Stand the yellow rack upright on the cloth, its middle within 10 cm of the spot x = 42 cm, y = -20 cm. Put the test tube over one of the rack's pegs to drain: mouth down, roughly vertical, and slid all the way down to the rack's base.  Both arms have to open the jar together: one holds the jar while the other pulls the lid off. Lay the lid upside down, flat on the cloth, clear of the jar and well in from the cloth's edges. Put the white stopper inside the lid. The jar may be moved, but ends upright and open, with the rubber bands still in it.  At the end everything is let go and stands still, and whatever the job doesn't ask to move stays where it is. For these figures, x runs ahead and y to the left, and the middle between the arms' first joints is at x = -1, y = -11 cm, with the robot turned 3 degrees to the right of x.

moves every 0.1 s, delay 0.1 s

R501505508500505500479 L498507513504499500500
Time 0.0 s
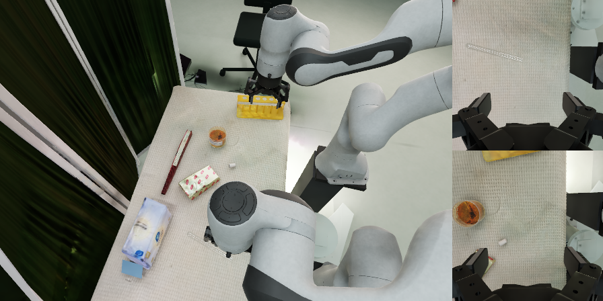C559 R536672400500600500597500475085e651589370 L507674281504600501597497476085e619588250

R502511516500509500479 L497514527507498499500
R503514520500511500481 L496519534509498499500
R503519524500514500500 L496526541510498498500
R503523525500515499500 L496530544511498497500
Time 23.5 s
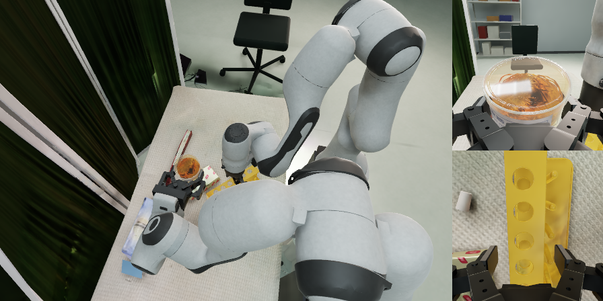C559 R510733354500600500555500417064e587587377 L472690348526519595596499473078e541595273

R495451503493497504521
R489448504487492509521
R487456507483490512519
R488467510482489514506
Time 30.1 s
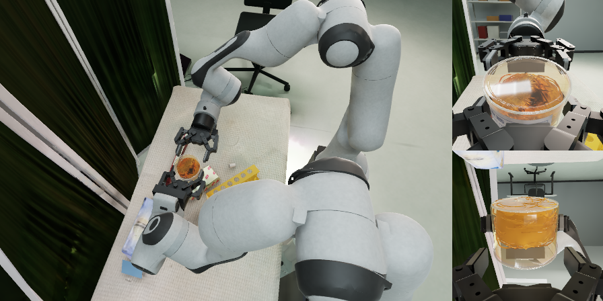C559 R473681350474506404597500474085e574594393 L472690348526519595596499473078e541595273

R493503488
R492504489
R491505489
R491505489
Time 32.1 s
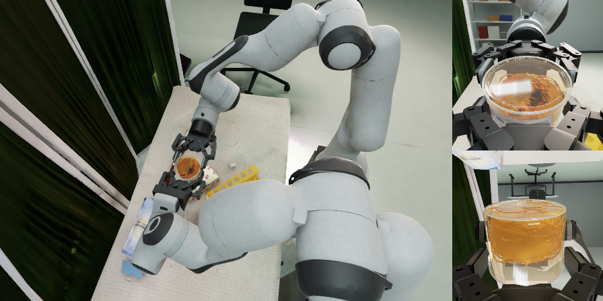C559 R471683344473507404596499473085e573595391 L472690348526519595596499474078e542595273

R498499500
R498499500
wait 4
R500499501500500500460
R500499501500500500460
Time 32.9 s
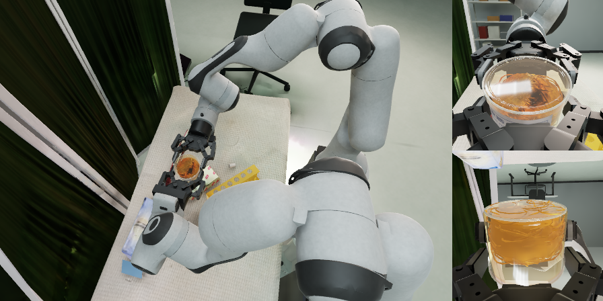C559 R471682344474507404596499474084e573595391 L472690348526519595596500474078e542595273

R500500501500500500460
R500500501500500500460 L502501500
R500500501500500500460 L502501500
R500500501500500500460 L502501500
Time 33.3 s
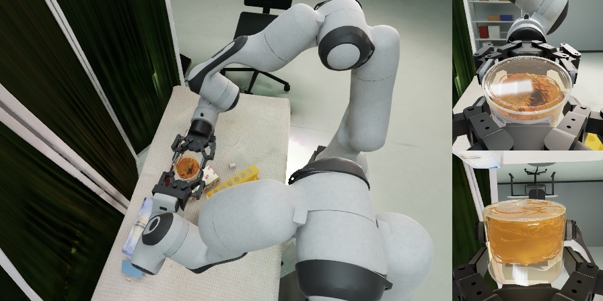C559 R471682344474507404596499474081e572595391 L472690348526519595597500474078e542595273

L502501500
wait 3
R500495500 L502503501
R499490499 L502506501
R499485498 L502509502
R499480497 L502512502
R499475496 L502514503
R498471495 L503517503
R499471495 L503517503
R499468494 L504520504
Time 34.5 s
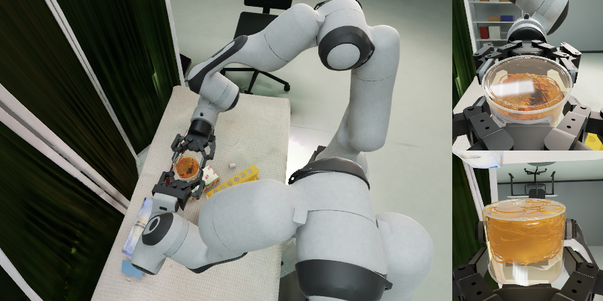C559 R470682344474507404596498474081e573595391 L472690349525519595597500474078e542595273

R499466493 L504522504
R499463492 L504524504
R499462492 L505526504
R500462492 L505527504
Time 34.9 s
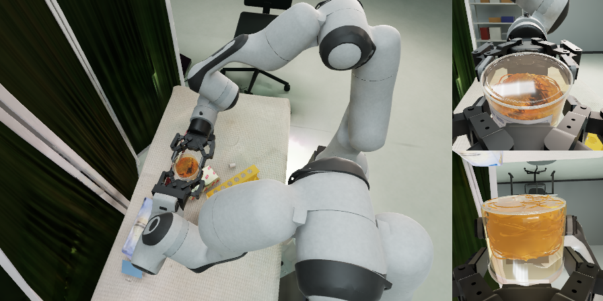C559 R469679344474506404596498474081e573594391 L472690349525519595597500474078e541596273

R504470492 L502522503
R508481492 L497513501
R509489492 L494506500
R509493493 L493502500
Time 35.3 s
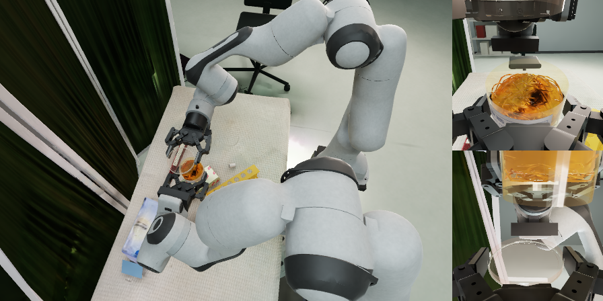C559 R468672343474506404597500474081e576592390 L475696350527519594596499472078e539598274

R509495493 L492501500
R509495494 L492501500
R509495494 L493501500
R509495494 L493501500
R508496496 L495502500
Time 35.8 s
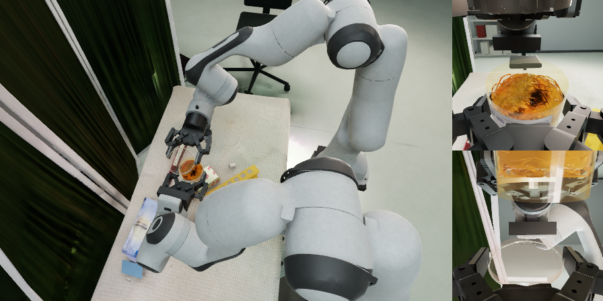C559 R468671342475506403597500475081e577592389 L474696350527519594596499473078e539598274

R506498499 L496502500
R503500501 L498502500
hold
R499502501
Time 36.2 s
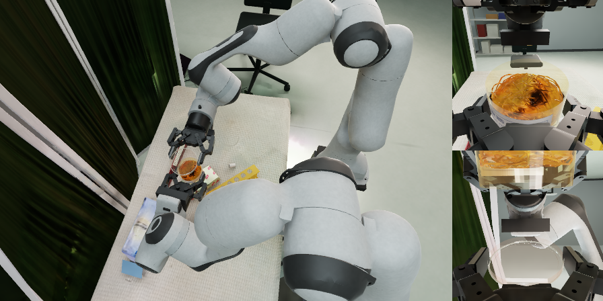C559 R470670341474507404597499474081e579591388 L473697350527520594596499473078e538598274

R498502501
R498501500
R498501500
R498501500
R498501500
R498501500
R498501500
R498501500
R498501500
R498501500
R498501500
R498501501
R498501501
R498501501
R500500507 L513506493499505501490
R502500514 L525513487498510502490
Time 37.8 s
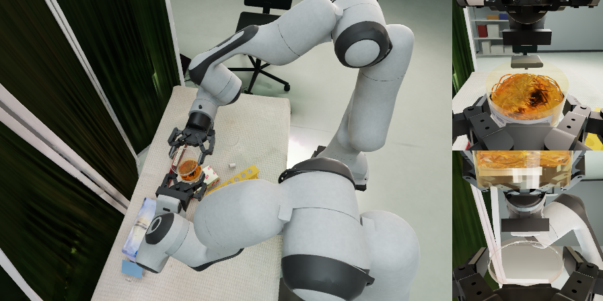C559 R470670341473507404596499473081e580590388 L473697350526519595596500473078e538598274

R503499515 L530516485498511502490
R506499519 L537519481498514501490
R509498521 L542522478497516501490
R512498523 L545524476497518501490
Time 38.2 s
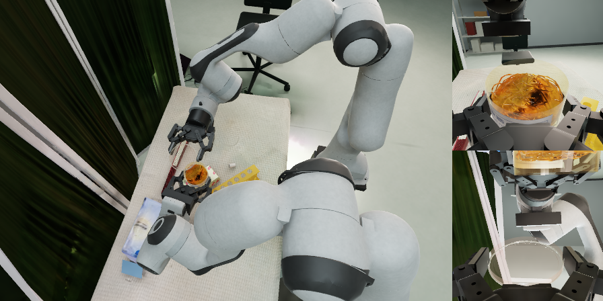C559 R469670346471507405596499471081e580590389 L480701347534522591593502465078e538599274

R513499519501497500490 L535518481498514500490
R512500512497497486490 L536518480498514500490
R512500505493498471490 L538519479497515501490
R512500500490498460490 L544521476497517501490
